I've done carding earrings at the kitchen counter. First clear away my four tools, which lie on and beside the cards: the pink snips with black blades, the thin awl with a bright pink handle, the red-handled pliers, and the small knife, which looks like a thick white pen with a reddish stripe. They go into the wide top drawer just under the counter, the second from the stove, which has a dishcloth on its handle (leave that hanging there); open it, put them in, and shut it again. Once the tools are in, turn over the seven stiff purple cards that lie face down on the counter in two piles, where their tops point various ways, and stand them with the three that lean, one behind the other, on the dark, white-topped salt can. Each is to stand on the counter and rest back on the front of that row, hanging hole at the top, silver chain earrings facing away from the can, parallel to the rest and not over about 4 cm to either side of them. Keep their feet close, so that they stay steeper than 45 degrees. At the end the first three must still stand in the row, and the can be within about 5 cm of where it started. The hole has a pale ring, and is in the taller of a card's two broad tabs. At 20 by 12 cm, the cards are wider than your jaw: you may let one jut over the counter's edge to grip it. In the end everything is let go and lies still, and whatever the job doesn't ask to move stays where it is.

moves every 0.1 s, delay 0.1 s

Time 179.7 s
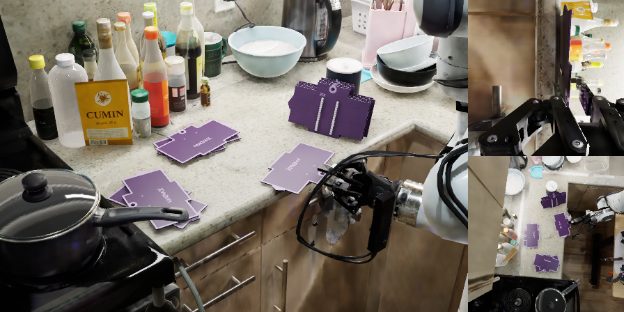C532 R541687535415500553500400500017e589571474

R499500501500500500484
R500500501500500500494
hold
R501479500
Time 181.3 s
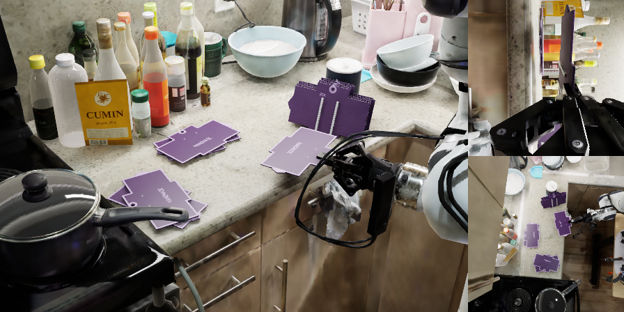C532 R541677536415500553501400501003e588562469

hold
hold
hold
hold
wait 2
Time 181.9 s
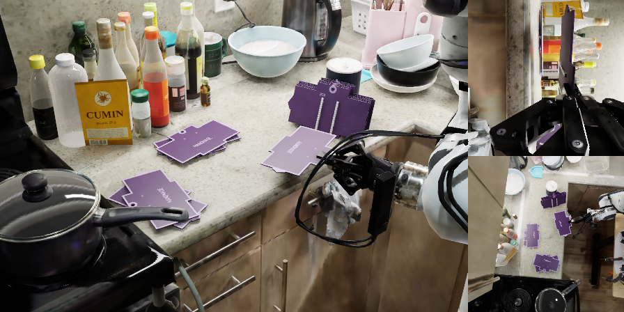C532 R541677536415500553500400500003e588562469

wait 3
R500495502492500503498
R500489503485499506498
R499483505478499509498
R499476506474499509498
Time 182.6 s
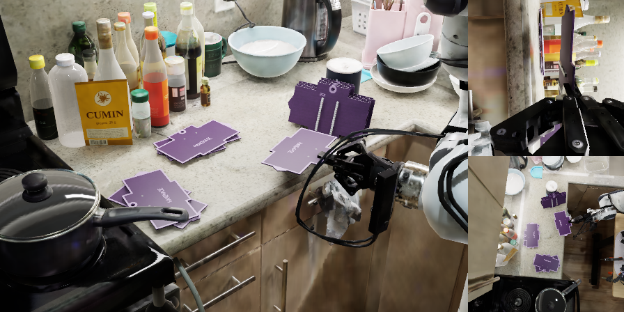C532 R541676536415501552504401509003e588560467

R499473506472498509498
R498471504471498508498
R498471503471498507498
R498472502470498506498
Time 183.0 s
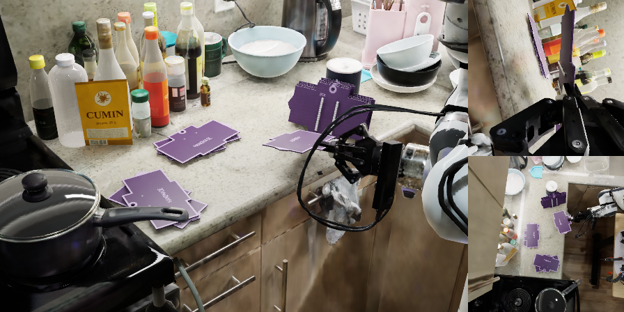C532 R541670539413508549511407535003e588554462

R497472501470497505498
R497473501470497503498
R496473502470497501498
R495473504470497500498
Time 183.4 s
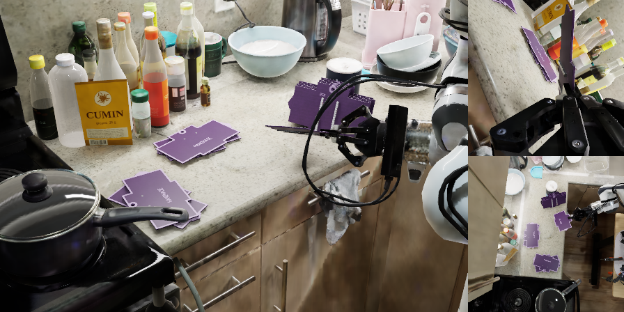C532 R542663540411518542512420559003e587547456

R494473506470497497498
R494475508470497495498
R494477510471498493498
R495479511472500491498
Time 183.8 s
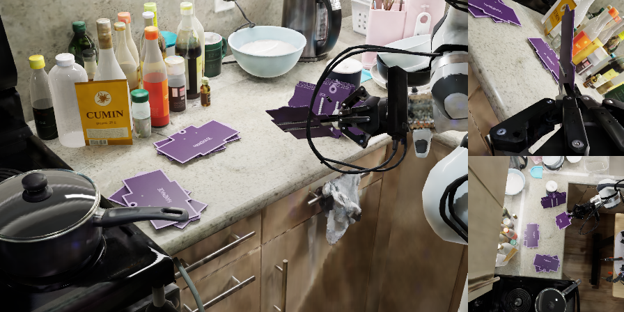C532 R542657541411533531505439579003e585541449

R496481512474501489498
R496483512474502487498
R495485514476504485498
R495486515477505484498
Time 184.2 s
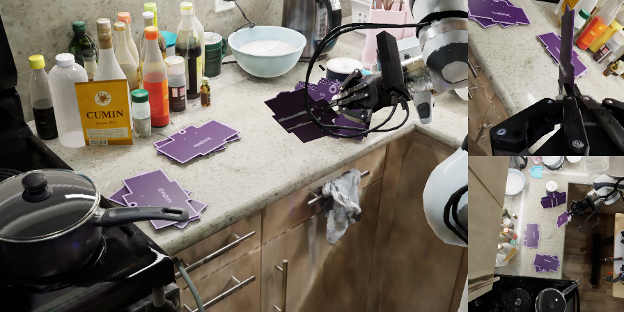C532 R542652544416551521498459591003e583537444

R494488517478507483498
R494489518479509482498
R495492519480510481498
R495494520481511481498
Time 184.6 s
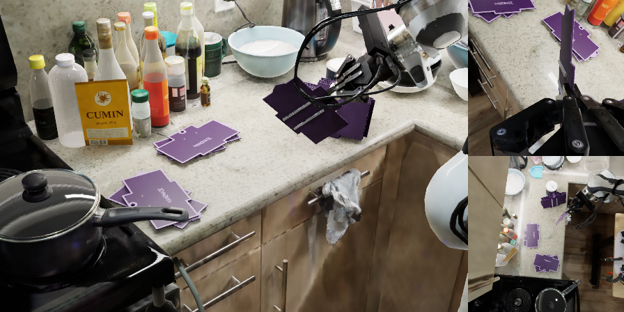C532 R543649549430570513496478598003e579536442

R494497520482513481498
R494500521483514481498
R494503522484515480498
R494507524485515480498
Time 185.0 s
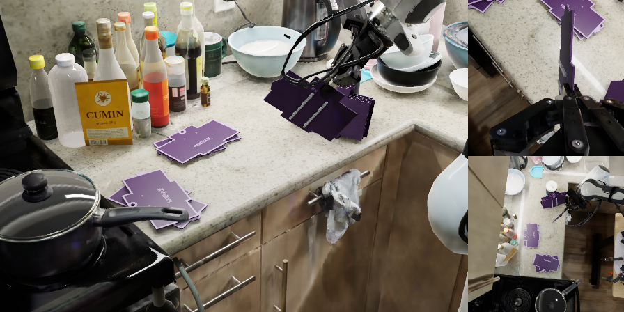C532 R543647553447584508504493600003e576537442

R494509525486516480498
R494511525486517480498
R494511525486518481498
R494511523486519481498
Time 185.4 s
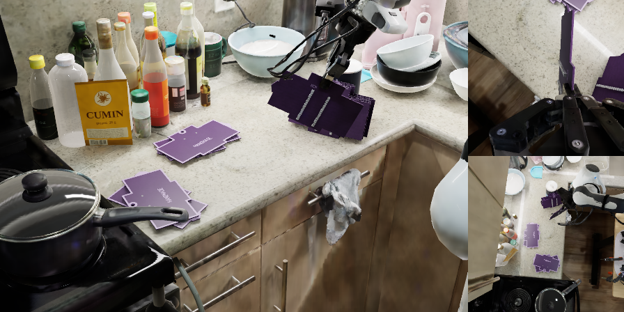C532 R544647559467594504518502598003e571540446

R494510522486519481498
R494509521486520481498
R493508521487520481498
R493508521487521481498
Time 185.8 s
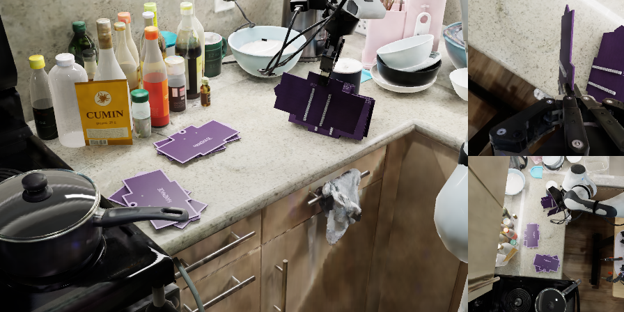C532 R544648564485599498536508593003e566546452

R496512522491515486498
R499516524494510491498
R502521523496506495498
R504523521496504497498
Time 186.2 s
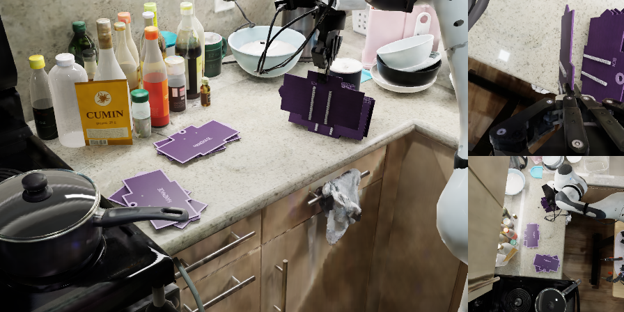C532 R546651571495600494547508588003e562553459

R502525517496503499498
R498525514496502500498
R494524510497502500498
R489519506497501501498
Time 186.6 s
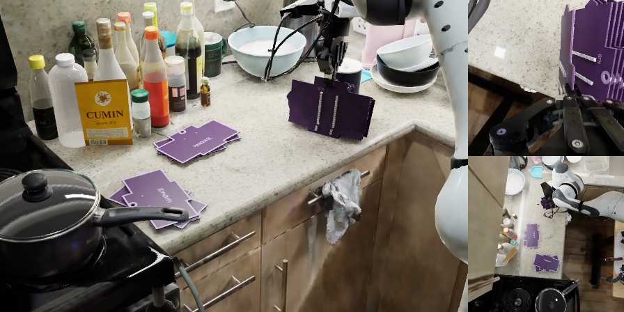C532 R551657576497600493549507587003e562560463

R488516505497501502498
R487513505497501502498
R488512505497501503498
R488510503497501503498
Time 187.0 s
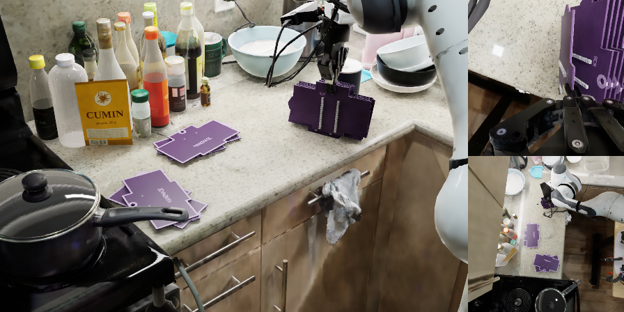C532 R552661578499600493549507587003e562563466

R488510502497501503498
R487510502497501503498
R487510503497501504498
R486509501497501504498
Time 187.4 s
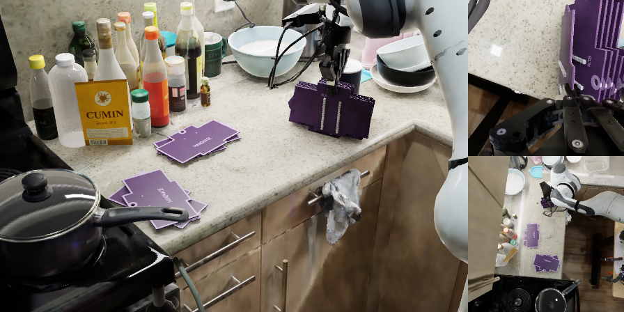C532 R553662579499600493549506587003e562565467

R485507500497501504498
R484506498497500504498
R483505497497500504498
R483505497497500504498
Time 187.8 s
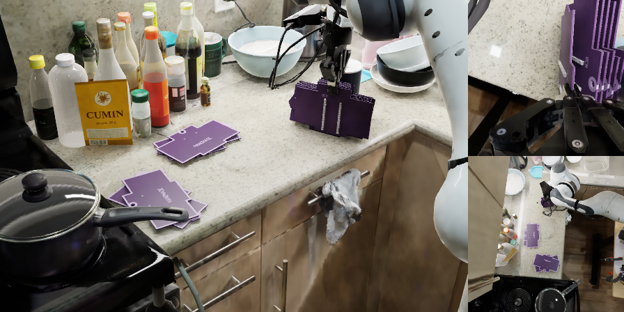C532 R553663580499600494550506587003e562566468

R483505497497500504498
R487505498497500503498
R492504499
R497502500
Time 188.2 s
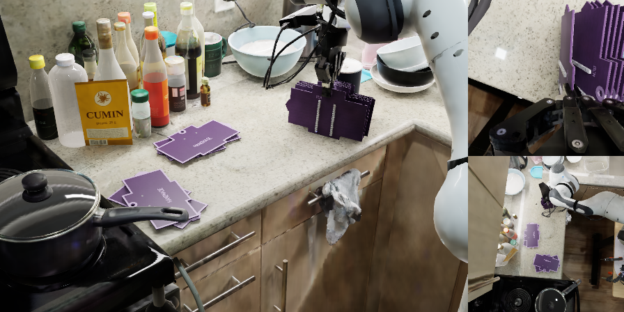C532 R549664579496599491549510586003e562567469

hold
hold
hold
hold
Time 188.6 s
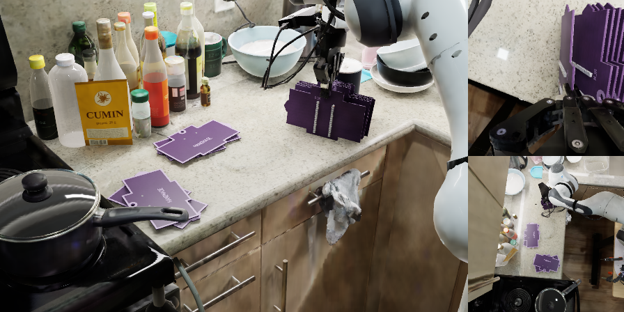C532 R549664580495599491550511586003e562568469

hold
hold
R500499499500500500514
R500498499500500500512
R500498499500500500510
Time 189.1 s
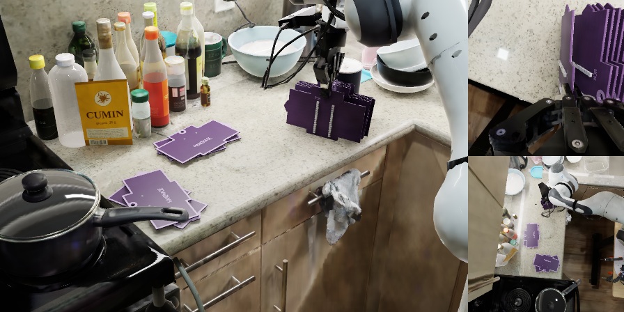C532 R549664580495599491549511586015e562568469

R500498499
R500486500
R501474501
R497464494500492500500
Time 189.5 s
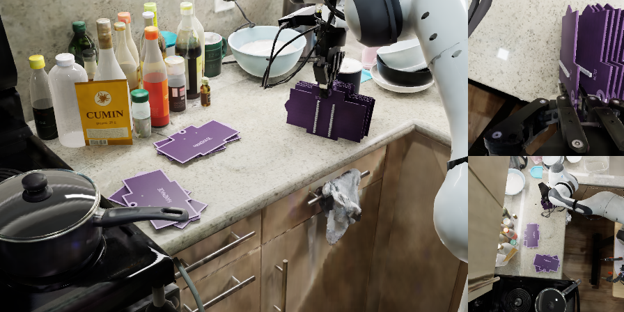C532 R549663580495599490549511586015e562567469

R495460486501484500500
R490471474501477499500
R487484464501474499500
R481499454501473498500
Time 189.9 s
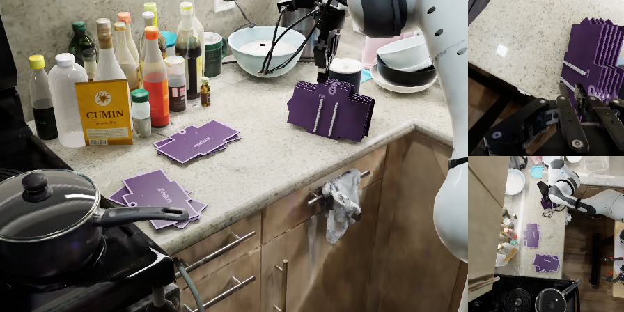C532 R545652577494599491532511594015e562563466

R479507451501472499500
R486508462502480499500
R486508464503480499500
R485507467503478499500
